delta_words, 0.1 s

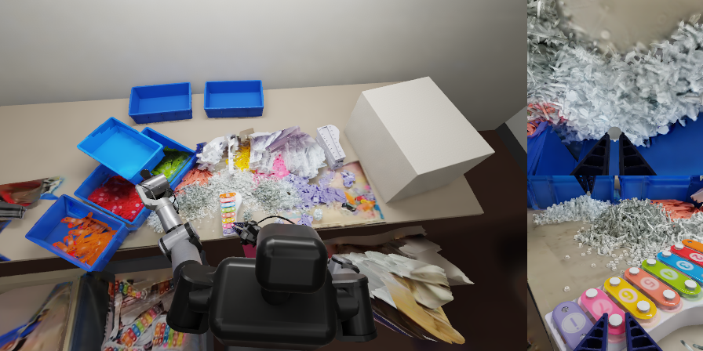R -121 1239 391, -87 21 45, 46 0 89, 16. L -481 1222 507, -15 98 13, -69 -1 -73, 10. Camera 1284, 2 88 48, 100 -2 0

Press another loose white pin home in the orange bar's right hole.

R right 1 up 11 near 1 tipaway 0 close 13 L right 13 up 20 away 4 tipaway 1 cw 8 tipleft 2 close 10
